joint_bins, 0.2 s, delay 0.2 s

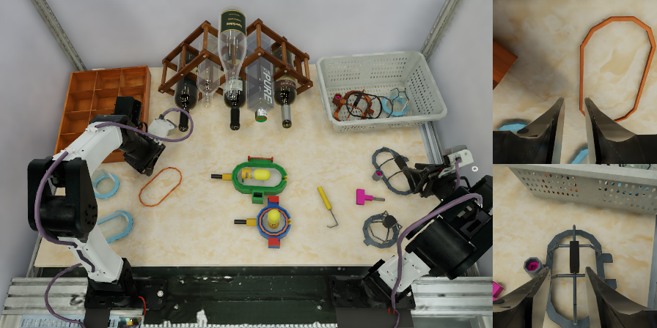R joints -52 89 28 31 -72 -24, 305 -444 97, 92 37 -16, 36 -93 -8, 34. L joints -3 101 69 -45 9 36, 339 286 49, 21 -17 -96, -64 -77 -1, 20. Camera -153 -37 957, 48 4 -87, 0 -100 -4

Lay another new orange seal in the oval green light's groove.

128 128 128 128 128 128 95 128 130 125 133 128 128 58
